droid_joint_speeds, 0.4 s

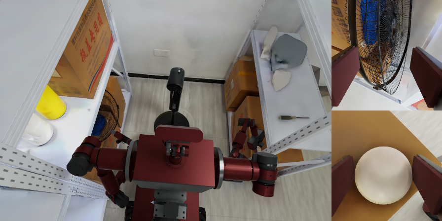R joints 120 -82 -60 -48 136 -88 -73, 306 -693 619, -39 -44 -81, -75 66 0, 56. L joints -58 -105 126 -112 -80 -86 -9, 297 430 746, 48 82 -33, -2 38 92, 52. Camera -175 37 2082, 46 2 -89, 8 -100 2

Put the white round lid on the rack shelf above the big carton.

[0.00, -0.02, 0.00, -0.07, -0.01, -0.05, -0.04, 0.83, 0.00, 0.00, 0.00, 0.00, 0.00, 0.00, 0.00, 0.43]
